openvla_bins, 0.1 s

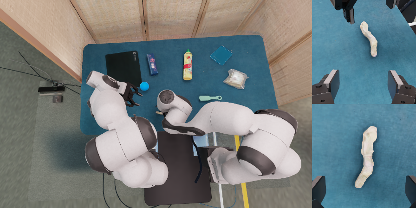R 50 38 1101, 0 22 98, 25 95 -21, 85. L -109 -27 1063, 69 33 64, -25 94 -22, 53. Camera 1183, 0 -22 -98

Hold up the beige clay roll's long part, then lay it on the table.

128 128 128 128 128 128 255 128 128 128 128 128 128 160
